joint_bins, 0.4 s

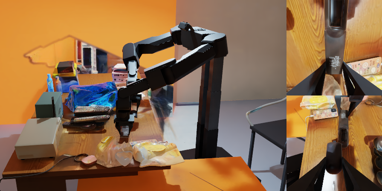R joints -69 18 105 -85 -71 -1 25, 446 77 83, 21 65 -73, 95 -31 0, 40. L joints 76 -22 -104 37 -6 -68 20, 556 263 49, -5 -12 -99, -94 35 0, 42. Camera 1008 1740 816, -33 -88 -34, -94 35 0

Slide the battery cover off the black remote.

139 114 126 125 144 128 130 63 126 131 126 122 126 132 132 65
